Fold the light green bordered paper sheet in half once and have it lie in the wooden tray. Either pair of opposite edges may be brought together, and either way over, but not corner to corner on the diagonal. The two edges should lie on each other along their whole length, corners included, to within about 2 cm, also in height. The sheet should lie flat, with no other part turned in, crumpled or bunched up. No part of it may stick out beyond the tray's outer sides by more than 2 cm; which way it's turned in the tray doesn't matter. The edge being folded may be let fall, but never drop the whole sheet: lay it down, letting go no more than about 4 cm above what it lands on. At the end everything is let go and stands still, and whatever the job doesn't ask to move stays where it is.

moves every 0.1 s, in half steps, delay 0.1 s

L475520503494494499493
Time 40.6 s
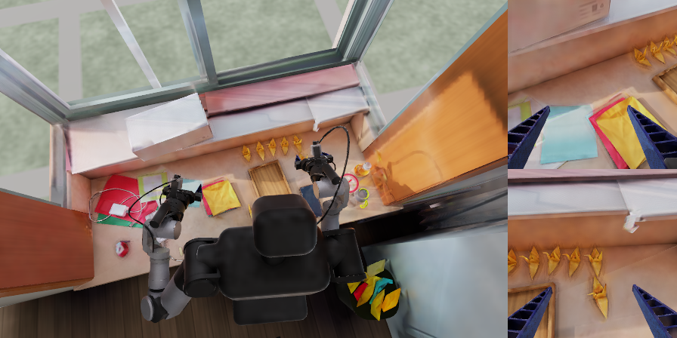C572 R562790363484559579598499521104e578783258 L428788326515558580598499482103e419761208

L453538504486488500493
L447546505484486502495
L449544507484486500492
L447546505484486500493
L445544506484486500500
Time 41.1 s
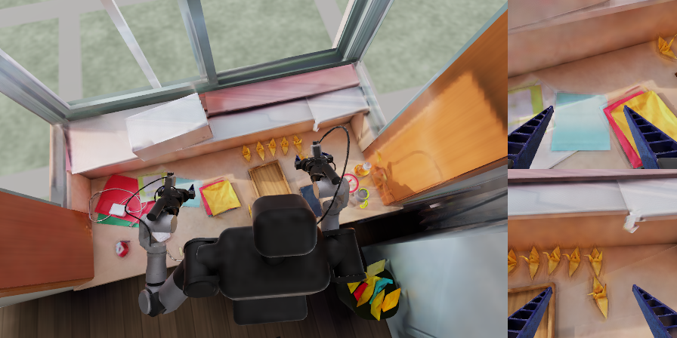C572 R562790363484559579598499521104e578783258 L416798327507567574600498493093e416762213

L447546505484486500492
L445546506484486500492
L449546505484486500495
L447544505484486500492
L447546505484486500493
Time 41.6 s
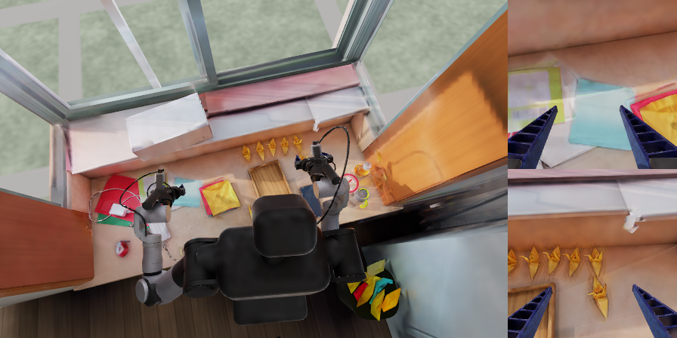C572 R562790363484559579598499521104e578783258 L402809329498577564600498506082e412762222

L449542505486488500500
L471526504490492499500
L475522503492494501492
L473522502492494501492
L476522501492494501495
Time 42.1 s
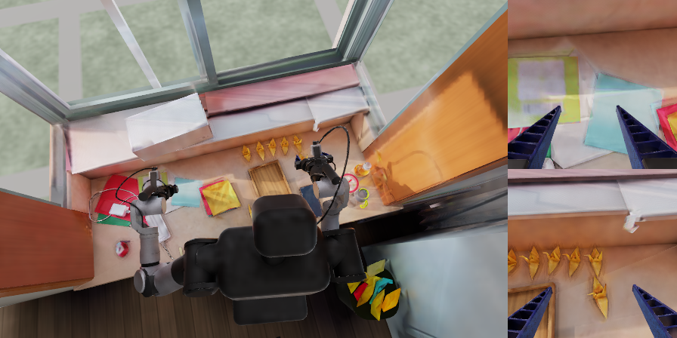C572 R562790363484559579598499521104e578783258 L392817330493583555599499515073e410762229

L480516501494494499500
L484514500496496499500
L486512500496496499500
L490510503
L492508503496498501500
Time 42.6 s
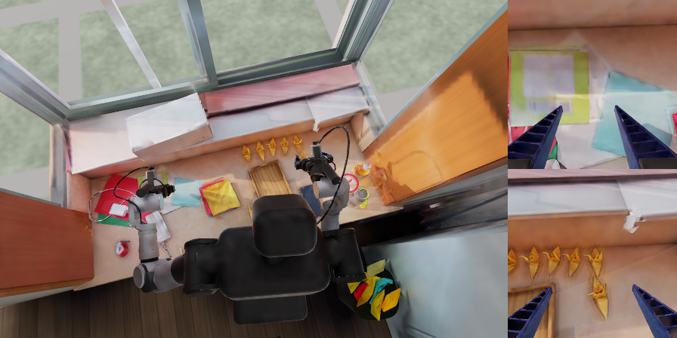C572 R562790363484559579598499521104e578783258 L387821330491585551598499519070e409762233

L492506501
L494506501498498500500
L492508499
L494506501498498500500
hold
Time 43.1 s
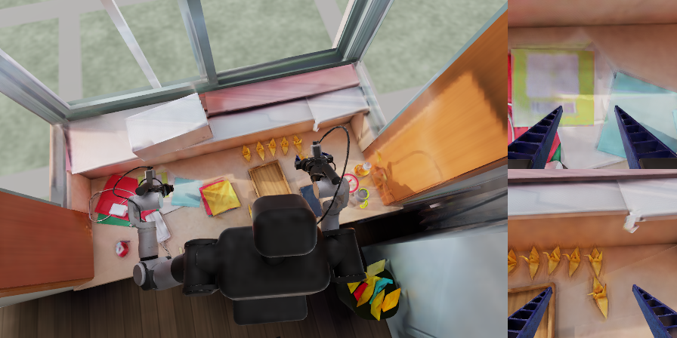C572 R562790363484559579598499521104e578783258 L385823330489586549598500521070e408762234

hold
hold
hold
L502516514500500500477
L504532531500500500477
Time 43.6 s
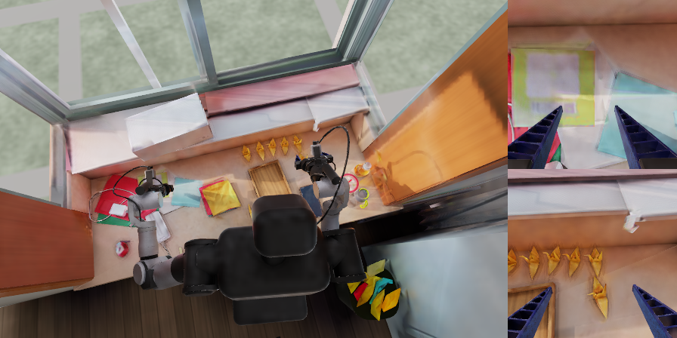C572 R562790363484559579598499521104e578783258 L385823331489587549598500521065e408763236

L507540537500502500465
L507540539500502500476
L505538525500500498487
L502534512
L499528504
